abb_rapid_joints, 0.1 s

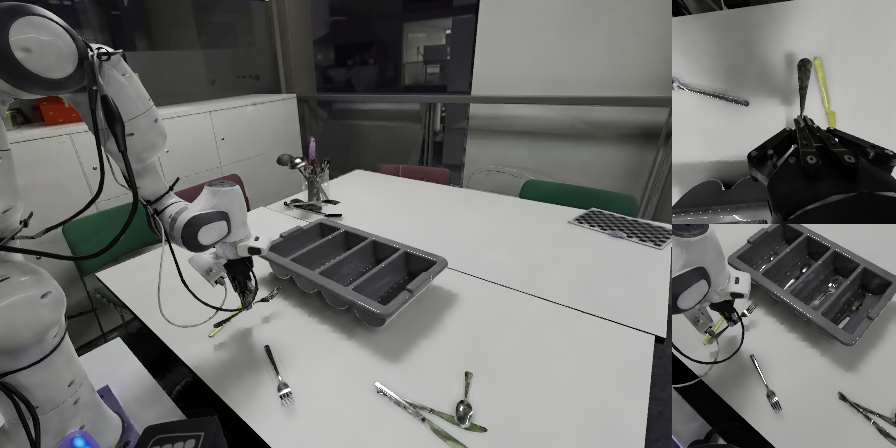R joints 12 10 -2 -153 7 164 10, 415 69 64, 1 2 -100, 9 100 2, 6. Camera 35 -645 639, 66 63 -42, 67 -74 -6
MoveAbsJ [11.9,9.8,-1.6,-152.6,6.6,163.6,9.8], vmax, fine, tool0;
g_MoveTo 5.6;

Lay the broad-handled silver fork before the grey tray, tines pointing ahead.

MoveAbsJ [13.1,14.3,-1.0,-150.2,4.5,165.2,7.8], vmax, fine, tool0;
g_MoveTo 0.0;
